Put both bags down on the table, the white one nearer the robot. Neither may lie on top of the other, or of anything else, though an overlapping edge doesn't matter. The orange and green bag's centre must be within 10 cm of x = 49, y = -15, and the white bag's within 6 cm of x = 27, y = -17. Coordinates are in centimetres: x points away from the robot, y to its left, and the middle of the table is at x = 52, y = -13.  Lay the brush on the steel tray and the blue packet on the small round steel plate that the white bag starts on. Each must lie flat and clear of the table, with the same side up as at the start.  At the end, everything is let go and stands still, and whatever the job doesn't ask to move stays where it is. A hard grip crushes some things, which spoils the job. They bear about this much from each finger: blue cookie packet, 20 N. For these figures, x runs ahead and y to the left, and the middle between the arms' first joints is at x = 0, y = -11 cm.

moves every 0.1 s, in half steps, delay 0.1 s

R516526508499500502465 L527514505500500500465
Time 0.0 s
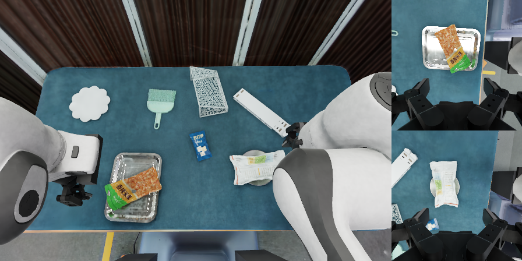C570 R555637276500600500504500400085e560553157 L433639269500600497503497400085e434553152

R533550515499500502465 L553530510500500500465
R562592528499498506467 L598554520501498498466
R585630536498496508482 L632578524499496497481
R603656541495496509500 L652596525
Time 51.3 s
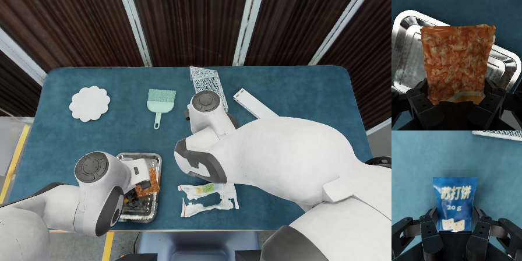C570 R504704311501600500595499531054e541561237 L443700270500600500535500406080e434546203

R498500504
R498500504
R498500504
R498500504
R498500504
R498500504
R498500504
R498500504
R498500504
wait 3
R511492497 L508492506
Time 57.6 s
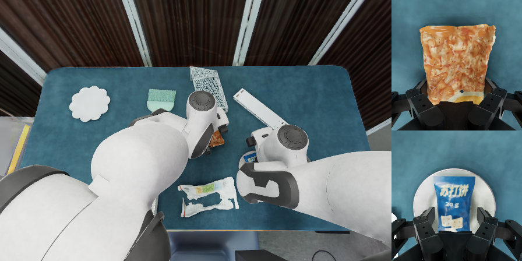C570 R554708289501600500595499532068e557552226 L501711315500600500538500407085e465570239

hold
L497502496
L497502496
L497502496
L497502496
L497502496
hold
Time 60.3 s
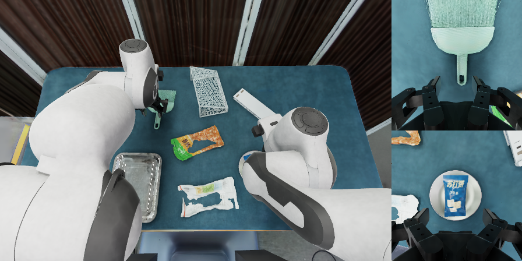C570 R554685289501600500595499532085e559545201 L455697339496599489600503491050e454571245

L524510524501498494500
L523512521501498494500
L518514518
L511514513
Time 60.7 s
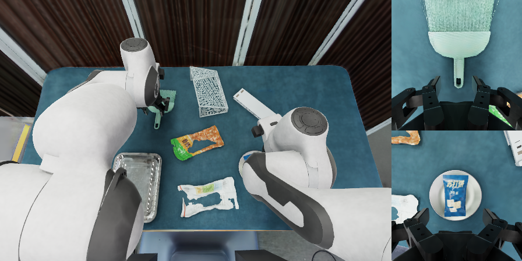C570 R554685289501600500595499532085e559545201 L457698341498600490600501492050e454572246

L503510506
L501504503
hold
L496494498
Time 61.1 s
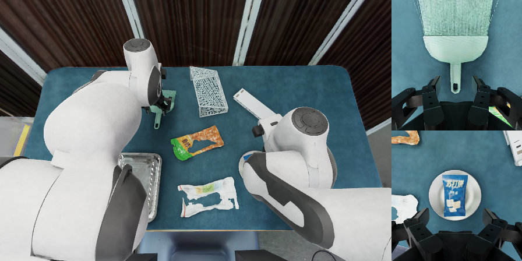C570 R554685289501600500595499531085e559545201 L458700342499599490600501492050e455574247

L496492498
L496494498
L497494496
L498494495
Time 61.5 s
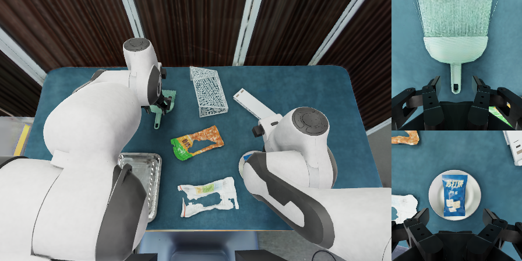C570 R554685289501600500595499531085e559545201 L458699343499599490600500492050e455574247

L500494496
L500494496
L500496496
L500496496
L500498496
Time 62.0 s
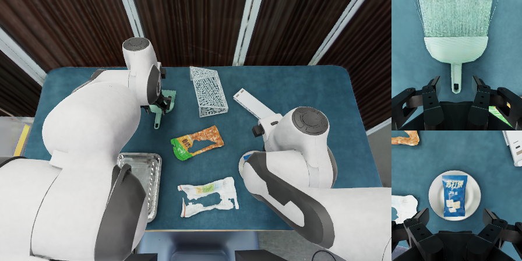C570 R554685289501600500595499531085e559545201 L458699343499599490600500492050e455574247

L500500496
L498500495
L498502495
L498502495
hold
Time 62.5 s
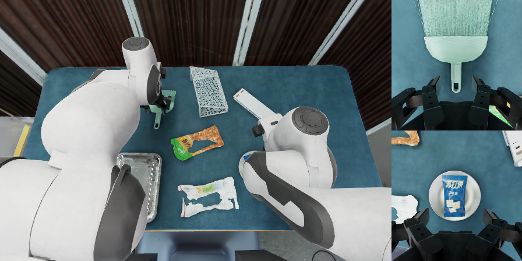C570 R554685289501600500595499532085e559545201 L457699342499599490600500492050e455574247

hold
hold
hold
hold
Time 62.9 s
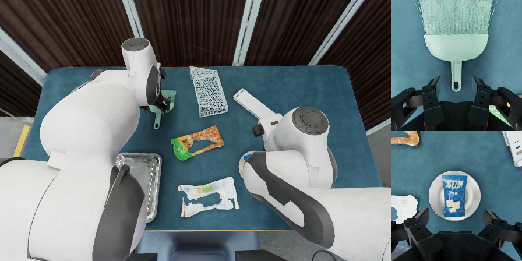C570 R554685289501600500595499531085e559545201 L457699342499599489600500492050e455573247

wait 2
L501516503
L499530502
L499540502
L501548503
L501550507
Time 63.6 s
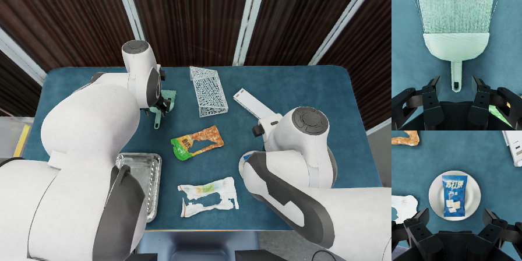C570 R554685289501600500595499531085e559545201 L457701341499599490600500492050e455574247

L500548509
L501540512
L500534513
L502526514
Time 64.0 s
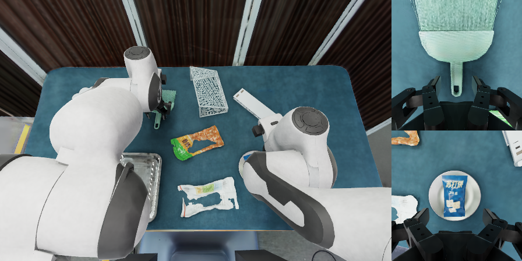C570 R554685289501600500595499531085e559545201 L457706340499599490600500492050e455575249

L502522514
L502518514
L502518514
L502516514
L502516514
L502516514
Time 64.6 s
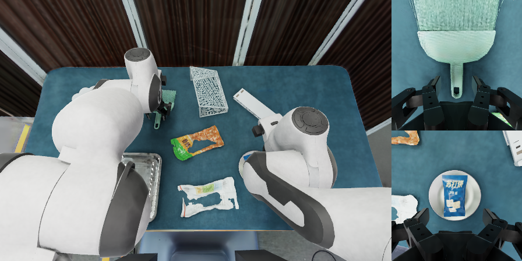C570 R554685289501600500595499531085e559545201 L457707340499599490600500492050e455576249

L502512514
L502508513
L503502508
L501498503
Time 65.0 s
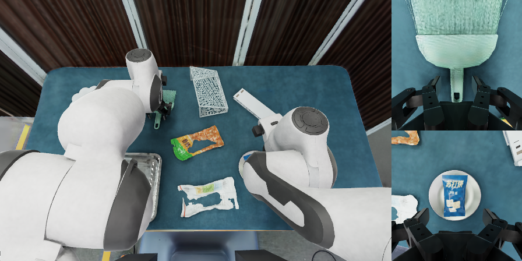C570 R554685289501600500595499531085e559545201 L457709342499599490600500492050e456578250

L500496500
L499494497
L500496496
L498496495
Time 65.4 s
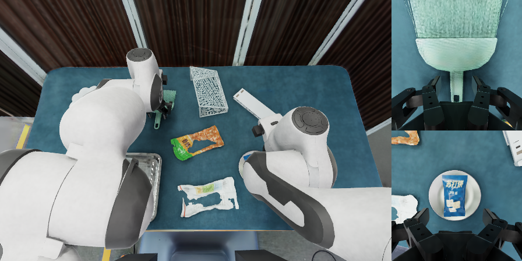C570 R554685289501600500595499531085e559545201 L457709343499600490600500492050e456579251

L501496494
L501496494
L501496494
L500496496
L500496496
L500496496
L499496497
L499496497
L499496497
L499496497
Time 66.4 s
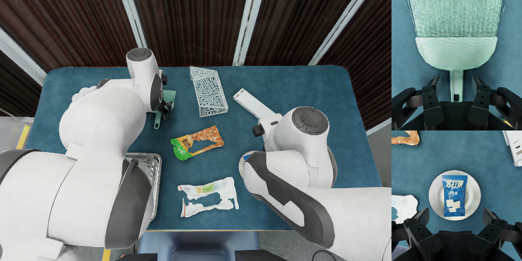C570 R554685289501600500595499532085e559545201 L457709342499599490600500492050e456578251

hold
hold
hold
L497502496
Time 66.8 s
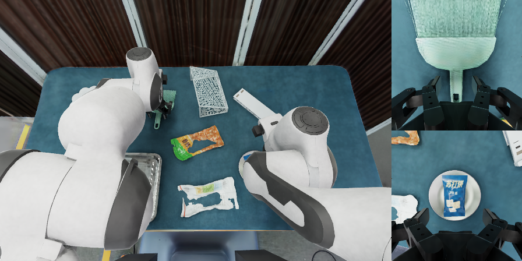C570 R554685289501600500595499532085e559545201 L457708342499599490600500492050e456578251

L497502496
hold
hold
hold
hold
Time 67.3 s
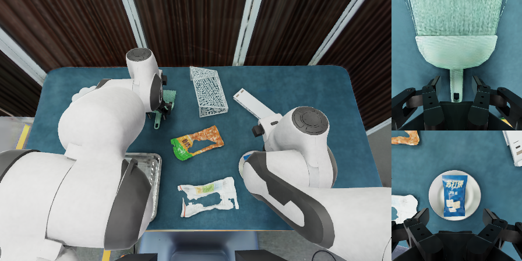C570 R554685289501600500595499532085e559545201 L457708342499599490600500492050e456578251

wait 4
L499500502500500500460
L499500502500500500460
L499500502500500500460
L502500501500500500467
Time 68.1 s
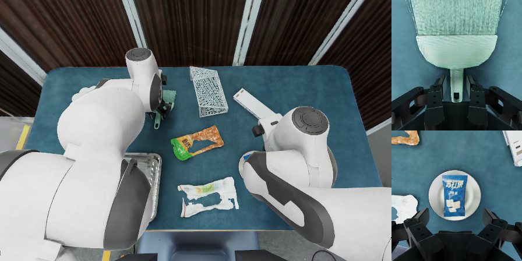C570 R554685289501600500595499532085e559545201 L457708342499599490600500492019e456578251

L502500501500500500481
L502500501500500500481
L502500501500500500481
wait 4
L502486501
L502470501
L502456501
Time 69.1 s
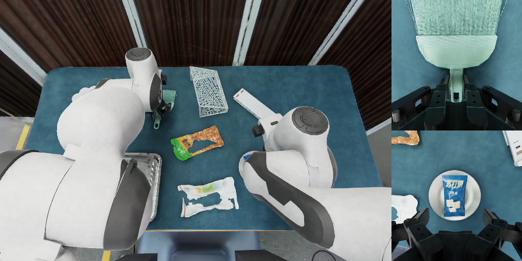C570 R554685289501600500595499532085e559545201 L457707342499599490600500492019e455577250

L501446498
L497458496
L495474493
L493490492
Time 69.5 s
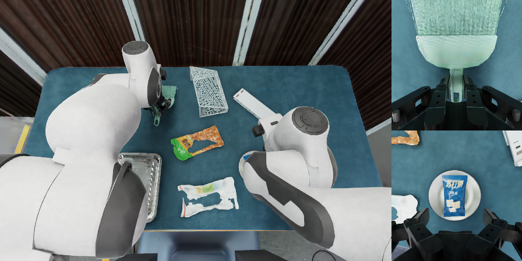C570 R554685289501600500595499532085e559545201 L458701343501600491600498492019e455575248

L494500490
L494502490
L494502490
L495500493
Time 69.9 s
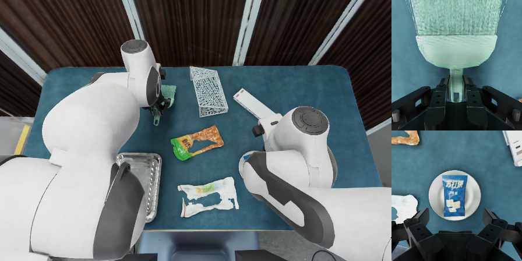C570 R554685289501600500595499532085e559545201 L458701343501600490600498492019e454574248

L496498495
hold
hold
hold
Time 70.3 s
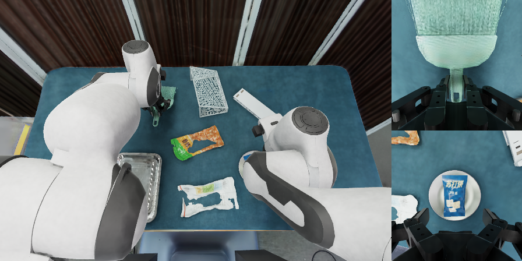C570 R554685289501600500595499532085e559545201 L457701342499599490600500491019e455574248

hold
hold
hold
L497488485
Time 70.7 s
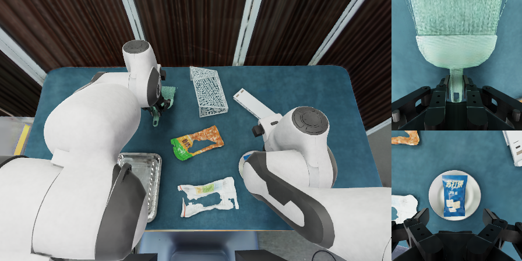C570 R554685289501600500595499532085e559545201 L457701342499599490600500492019e455574248

L493480471
L486470436
L481464407
L476470374
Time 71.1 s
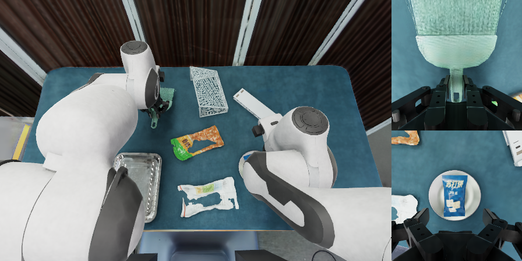C570 R554685289501600500595499532085e559545201 L455698336498599488600501492019e454569243

L472478352
L469486339505498498490
L469492335505496498490
L469492335505496498490
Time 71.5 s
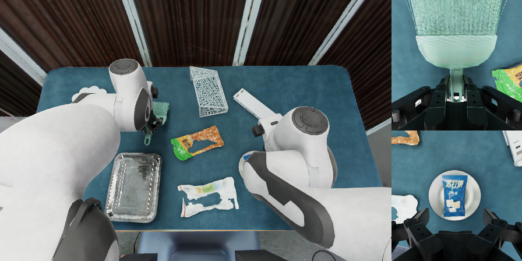C570 R554685289501600500595499532085e559545201 L451696318498599488600501492019e450560233

L470492337505496496490
L472490343506496497490
L470490346506496497490
L471488349506496497490
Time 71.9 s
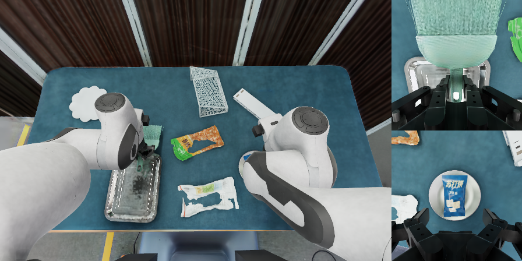C570 R554685289501600500595499532085e559545201 L446697293497599487600502494019e443551219

L474488351507496495490
L478506366507498495490
L479524381508498493490
L483540425507498495490
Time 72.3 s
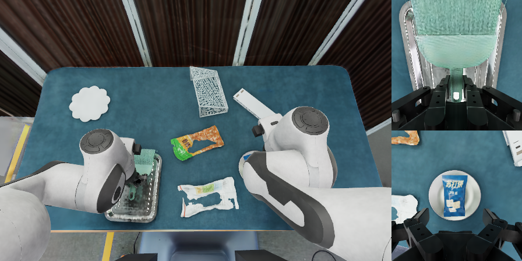C570 R554685289501600500595499532085e559545201 L441698267498599487600501495019e433547205

L487552464508498497490
L489548499507498499490
L489544517
L488536523
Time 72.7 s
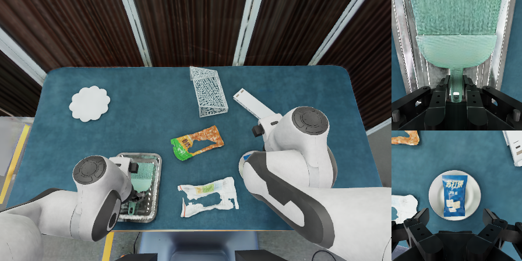C570 R554685289501600500595499532085e559545201 L441704260501599489600499497019e432546203

L490528524
L491518525
L495512527
L496510529
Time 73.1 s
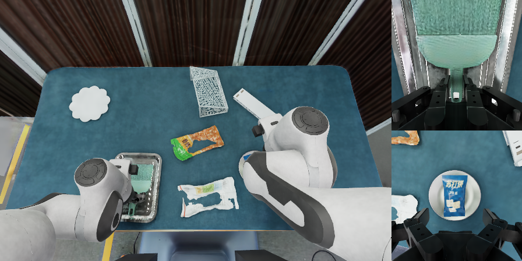C570 R554685289501600500595499532085e559545201 L440706259500599489600499497019e435547207

L496508529
L494510524
L494510515
L495508509
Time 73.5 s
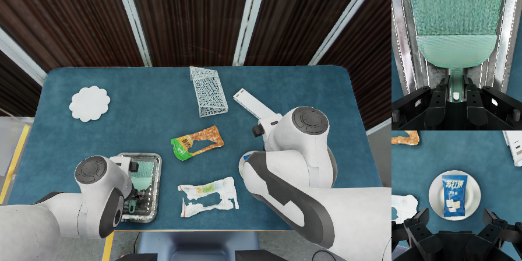C570 R554685289501600500595499532085e559545201 L440706262500600490600499496019e436547209

L496504503
hold
L501496498
L502496496
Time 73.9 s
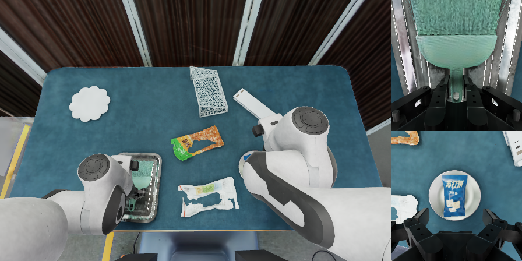C570 R554685289501600500595499532085e559545201 L439708263499599490600501496019e437548211

L502496496
L502496496501500498521
L502496496501500498521
L502496496501500498521
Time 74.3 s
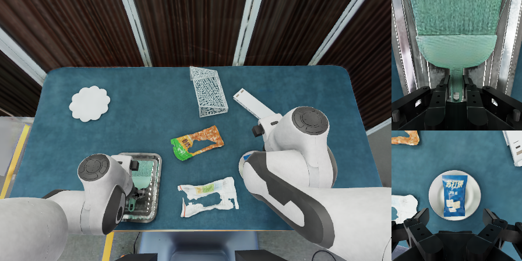C570 R554685289501600500595499532085e559545201 L439708263499599490600501496027e437548211

L502496496500500500513
L502496496
L502496496
L502496496
L502496496
L502496496
L502496496
L502496496
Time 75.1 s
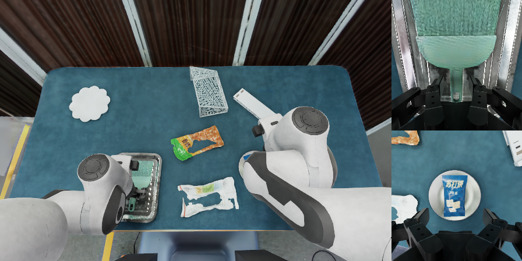C570 R554685289501600500595499532085e559545201 L440708263499600490600500496040e437548211

L500498496
L499476497
L498454499
L497412501499498497540
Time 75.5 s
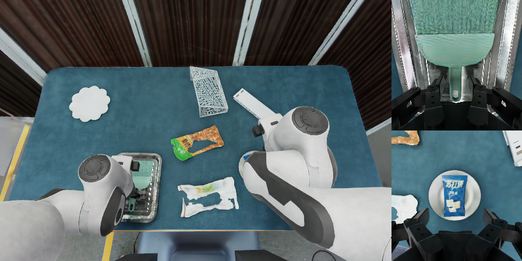C570 R554685289501600500595499532085e559545201 L440706262498599490600501495040e435547208

L498378504502498496540
L496372507503498495540
L498378508505498496531
L499418506505498496519
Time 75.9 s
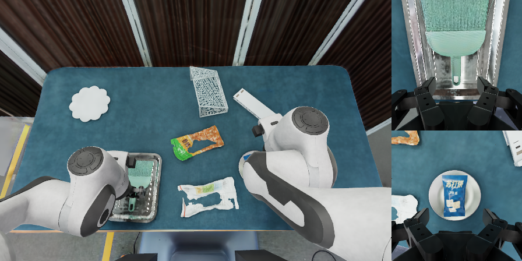C570 R554685289501600500595499532085e559545201 L440690262499599488600500495078e425546190

L498458504503498499507
L496490503
L496508500
L496512500
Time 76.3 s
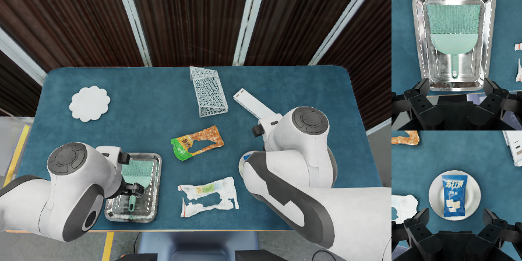C570 R554685289501600500595499532085e559545201 L440683262501600491600498496085e420547178

L495510502
L494508503
L493508505
L495506506
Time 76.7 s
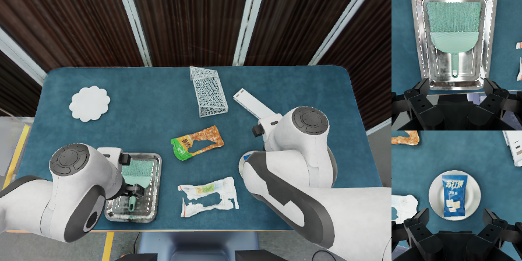C570 R554685289501600500595499532085e559545201 L440684261500599490600499496085e421547179

L498504508
L499500511
L501498512
L501498507
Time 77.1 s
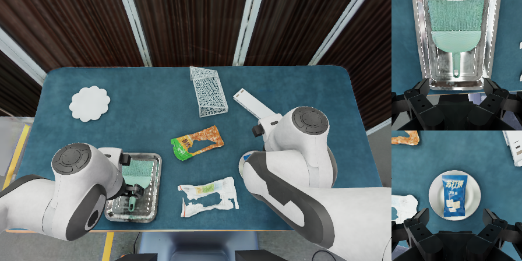C570 R554685289501600500595499532085e559545201 L439685262499599489600500496085e422546180

L503498504
hold
hold
hold
